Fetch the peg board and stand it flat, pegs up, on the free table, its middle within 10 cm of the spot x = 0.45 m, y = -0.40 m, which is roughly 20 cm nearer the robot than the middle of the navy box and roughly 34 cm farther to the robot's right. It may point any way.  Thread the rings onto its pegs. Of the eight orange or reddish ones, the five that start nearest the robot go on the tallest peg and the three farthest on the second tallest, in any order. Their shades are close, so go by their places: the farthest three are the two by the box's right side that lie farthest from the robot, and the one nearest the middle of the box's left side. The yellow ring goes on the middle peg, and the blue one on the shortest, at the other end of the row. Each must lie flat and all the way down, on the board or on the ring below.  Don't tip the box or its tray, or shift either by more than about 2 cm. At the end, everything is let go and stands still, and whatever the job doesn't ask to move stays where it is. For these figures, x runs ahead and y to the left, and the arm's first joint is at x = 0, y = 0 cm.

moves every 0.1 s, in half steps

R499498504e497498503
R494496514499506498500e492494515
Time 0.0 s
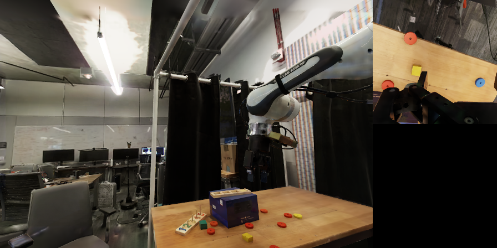C492 R562541394482598490421479442083e624461292

R485492534498516494500e483488533
R474486558498526492500e468480554
R461480583498534488500e453476579
R447480606497542484500e439472602
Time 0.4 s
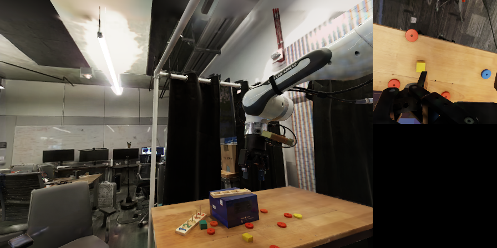C492 R560540400483598491414480452083e620459297

R435486623499548482500e427474623
R422494639498552480500e416480641
R412504649498556480500e407490652
R402516656499560482500e399502661
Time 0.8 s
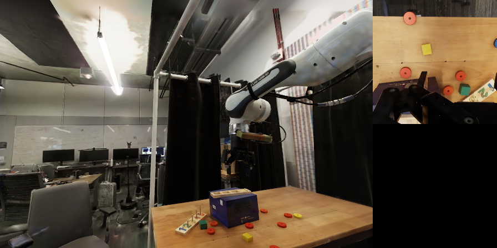C492 R550539417488599493404487477083e611457314

R392528659499564482500e392516665
R388540658501564483500e390532666
R384552653501566483500e391548661
R385562649502564485500e393562656
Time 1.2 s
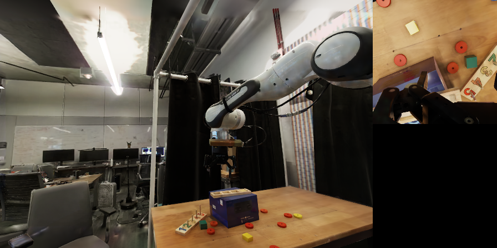C492 R535545436494600496401495509083e597460334

R386570638502562487500e396574645
R388576627503560491500e403582633
R395578614504556492500e411588618
R403574601504552492500e421588604
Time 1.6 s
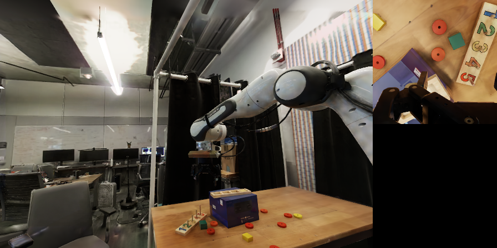C492 R520558452498600497407499537083e584470352

R416568587506546494500e433584588
R428556572505540496500e445576571
R442544558505530496500e456564553
R459526544506522498500e469546537
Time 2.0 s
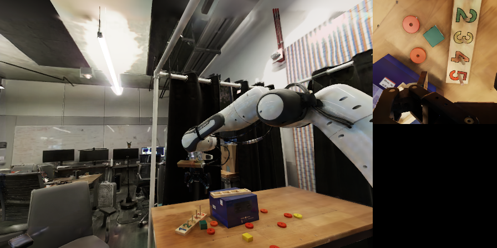C492 R511568460500600498416501554083e577479362

R474508531504514499500e482530522
R483496520504508499500
R490490514
R493490511
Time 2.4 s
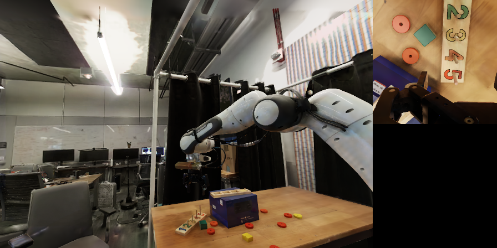C492 R509569462500600499418500557083e575482364

R496492508
R495494506
R497496503
hold
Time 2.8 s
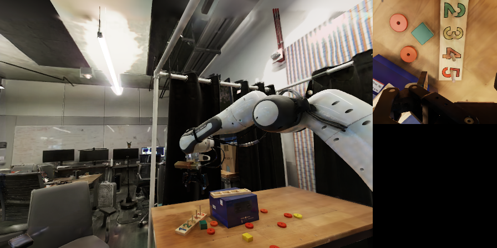C492 R508568463500600500418500558083e574482364

hold
hold
hold
hold
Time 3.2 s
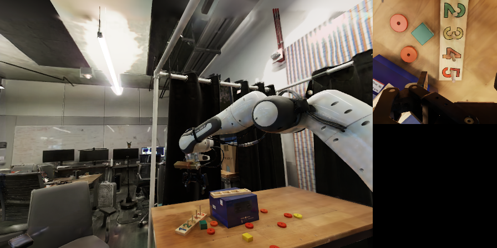C492 R508568463500600500418500558083e574483364

hold
R500530500500500500491
R499560503500500500491
R499566504500500500493
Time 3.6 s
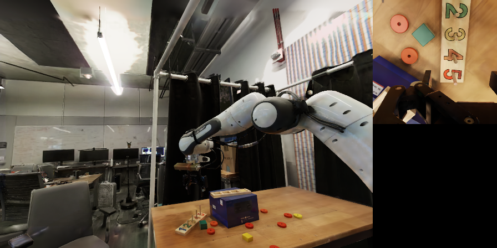C492 R508572463501600499418502558074e574484365

R498582507
R497590509
R498576507
R500574506
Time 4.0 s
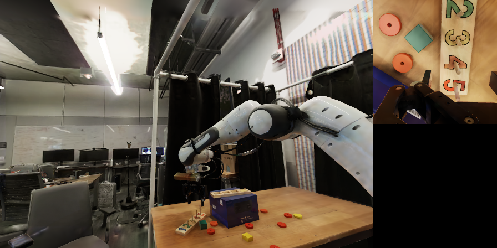C492 R508584463502600498418503558074e572488368

R501566504
R501560504506500505500
R501552504506500505500
R503544501
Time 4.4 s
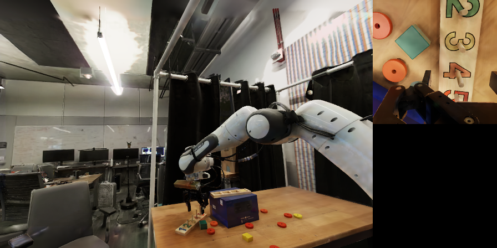C492 R507593464502600498418502558074e571491369

R503530501
R503524501
R503520501
R503522501
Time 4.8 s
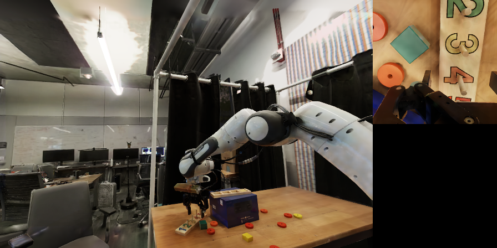C492 R507597464502600498418502557074e570492370

R503524501
R503520501
R503518501
R503516501
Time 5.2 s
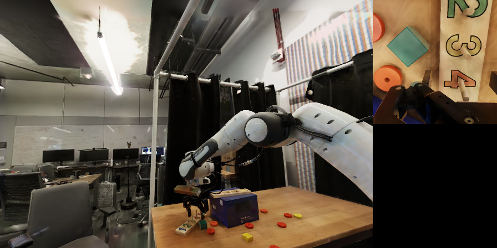C492 R507599464502600498418502557074e570493371

R503512501
R503510501
R503506501
R503504501
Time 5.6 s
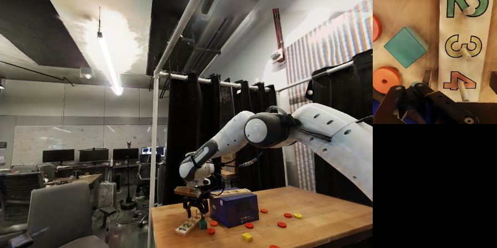C492 R507601464501600499418501557074e570493371

R504502499
R506500498
R505496496
R505492496
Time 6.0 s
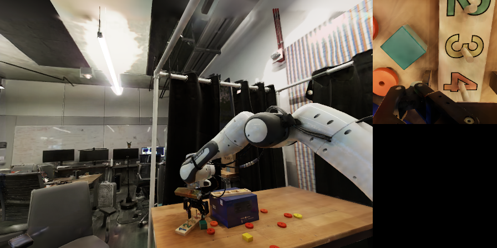C492 R507602464500600500418500558074e570493371

R503490497
R503492497
R501496497
hold
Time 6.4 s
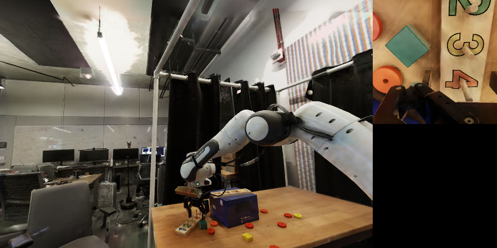C492 R508600464500600501418500558074e570492370

hold
hold
hold
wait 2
R498502501498500501460
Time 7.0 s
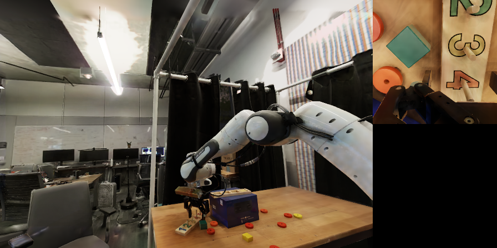C492 R508600464500600500418500558072e570492370

R498502501498500501460
R498502501498500501460
R498502501498500501460
R498502501498498501460
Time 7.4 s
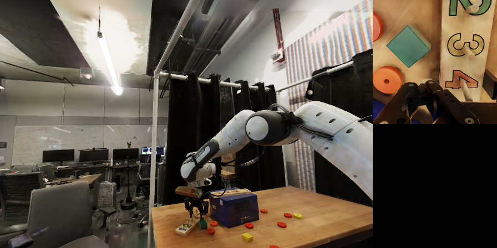C492 R508600464500600500418500558054e570492370

R498502501498498501460
R498482501498498501460
R498462501
R498414501
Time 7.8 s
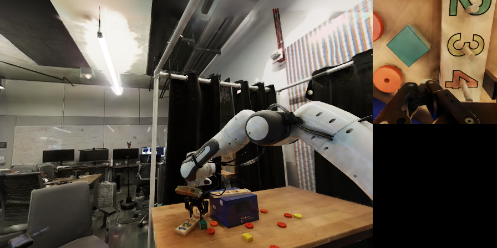C492 R508599464500600500418500558054e571491370

R497370499
R499336498
R503322495
R504322492
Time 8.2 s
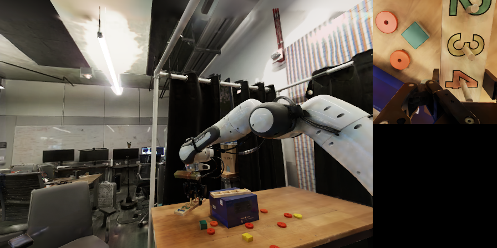C492 R507577465500600500418500558054e573486367

R504328492
R503340495
R501346497
R500396500
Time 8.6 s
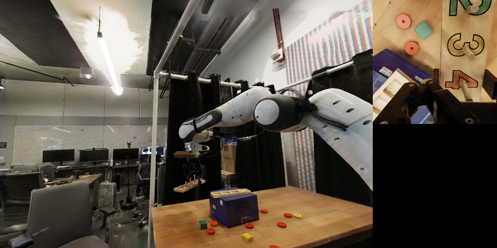C492 R508553464500600500419500558054e575482364

R498442501
R498482501
R498500501
hold
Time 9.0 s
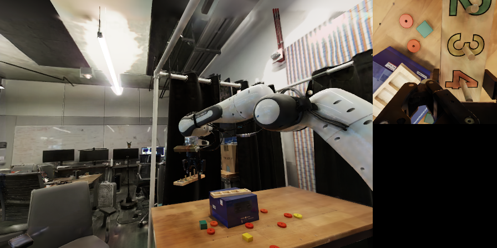C492 R508548464500600500418500558054e575482363

hold
R497498503
R497496503
R499496503
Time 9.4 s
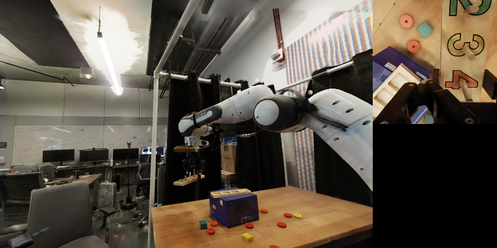C492 R508548464500600499418500557054e575482364

hold
hold
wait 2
R508502504e500500500
R528504516499498498490e508498504
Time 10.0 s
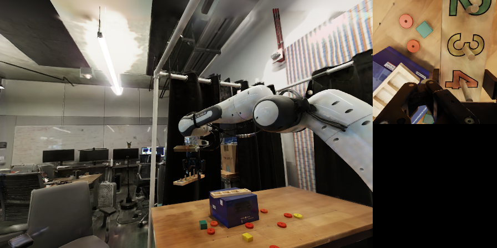C492 R508548464500600499418500557054e575482364

R561508534501496497490e519496507
R598512552502492499490e535492512
R638518566502488499490e548486514
R674524574502484499490e562482512
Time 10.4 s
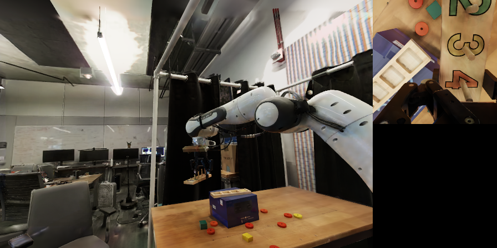C492 R522550472500600498415501553054e580483367

R701528574502482499490e572476509
R724532567503480501490e580470501
R743532555504476501490e587464492
R757530538504474501490e591458482
